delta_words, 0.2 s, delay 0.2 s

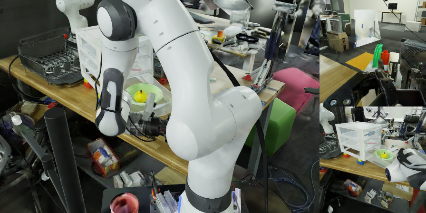R 111 677 883, 99 8 -9, -10 1 -100, 28. Camera 793, 0 54 84, 100 0 0

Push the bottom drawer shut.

R left 33 up 30 away 3 tipaway 3 cw 2 tipleft 5 open 1
